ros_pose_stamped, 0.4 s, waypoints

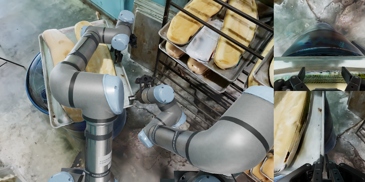R 444 10 40, 30 41 -86, 34 -89 -31, 8. L 705 142 35, -10 30 -95, -94 -33 0, 88. Camera 42 -4 1005, 42 0 -91, 2 -100 1
right_pose: {position: {x: 0.4443, y: 0.0100, z: 0.0398}, orientation: {x: -0.954, y: -0.142, z: -0.183, w: 0.189}}
right_gripper: {position: 0.0079}
left_pose: {position: {x: 0.7055, y: 0.1415, z: 0.0346}, orientation: {x: -0.805, y: 0.572, z: 0.129, w: 0.092}}
left_gripper: {position: 0.0876}

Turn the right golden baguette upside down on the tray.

right_pose: {position: {x: 0.4436, y: 0.0094, z: 0.0378}, orientation: {x: -0.955, y: -0.145, z: -0.182, w: 0.186}}
right_gripper: {position: 0.0001}
left_pose: {position: {x: 0.6969, y: 0.1658, z: 0.0252}, orientation: {x: -0.803, y: 0.570, z: 0.142, w: 0.102}}
